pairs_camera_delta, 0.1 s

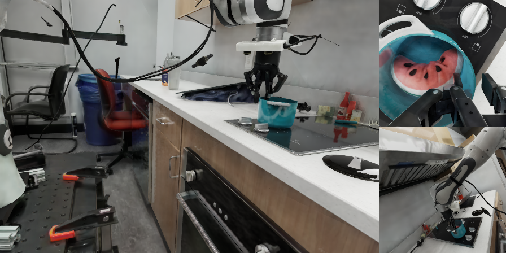R 232 -85 731, -6 96 27, -76 -22 61, 31. Camera 170, 6 -96 -27

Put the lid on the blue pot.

position x=+1 y=-2 z=-1 rotation rx=-0.1 ry=+0.1 rz=+0.0 grip=-1
